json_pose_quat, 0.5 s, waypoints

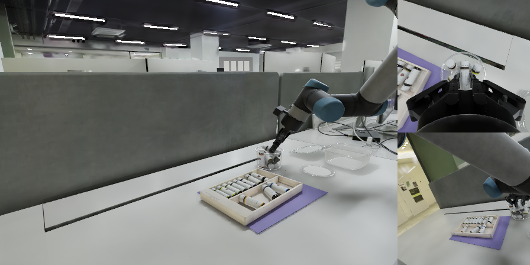R 712 -243 82, 45 19 -87, 39 -92 0, 22. Camera 181 540 361, 78 -58 -22, -60 -80 -3
{"arm": {"position": [0.712, -0.243, 0.082], "rotation": [0.051, -0.947, -0.192, -0.250], "gripper": 0.022}}

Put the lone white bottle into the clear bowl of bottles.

{"arm": {"position": [0.711, -0.242, 0.080], "rotation": [0.052, -0.948, -0.192, -0.250], "gripper": 0.004}}
